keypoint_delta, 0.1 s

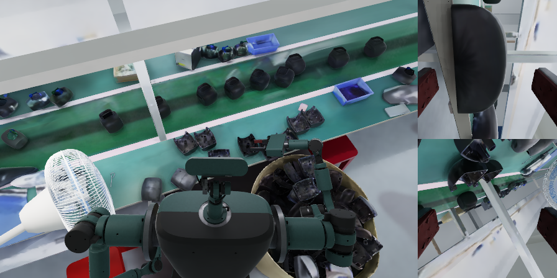R 233 1116 547, -91 39 17, -36 -49 -79, 70. L -285 1280 287, -20 0 98, -1 -100 0, 66. Camera 1305, 0 89 46, 100 0 0

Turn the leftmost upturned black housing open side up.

R500500500498497497502502504 L498502513498495500499504500
